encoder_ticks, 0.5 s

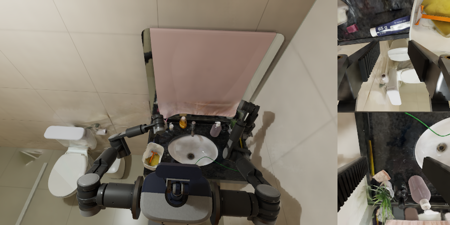R joints -44 93 103 -102 157 -147 -27, 452 -425 233, -3 -2 -100, -2 100 -2, 75. L joints -140 -92 157 -99 -40 125 21, 470 185 161, 11 20 -97, -98 16 -8, 42. Camera -152 24 1383, 57 3 -82, 6 -100 0
1550,3111,3215,885,3830,378,1738,75,459,1006,3833,922,1591,3469,2282,42

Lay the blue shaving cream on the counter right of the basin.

1550,3111,3215,885,3830,378,1738,75,474,1096,3823,954,1609,3288,2933,53
